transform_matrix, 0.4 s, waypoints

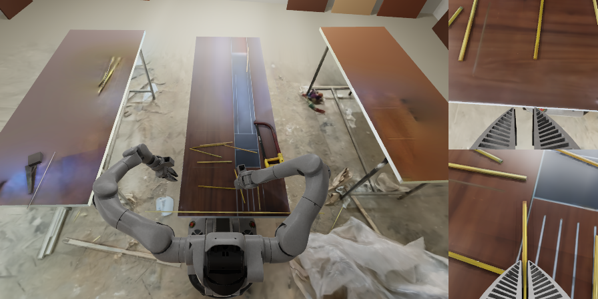R 487 -100 47, 38 8 -92, 23 -97 1, 5. L 508 299 77, 3 -42 -91, -100 -8 1, 25. Camera -179 18 1380, 57 -1 -82, 0 -100 2
right matrix: 0.895 0.230 0.381 0.487 0.216 -0.973 0.080 -0.100 0.389 0.011 -0.921 0.047; gripper: 0.005
left matrix: 0.075 -0.997 0.028 0.508 -0.903 -0.080 -0.422 0.299 0.423 0.007 -0.906 0.077; gripper: 0.025

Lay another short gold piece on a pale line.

right matrix: 0.914 0.085 0.398 0.473 0.079 -0.996 0.030 -0.133 0.399 0.004 -0.917 0.043; gripper: 0.000
left matrix: 0.076 -0.997 0.028 0.508 -0.903 -0.081 -0.421 0.299 0.422 0.006 -0.906 0.077; gripper: 0.026
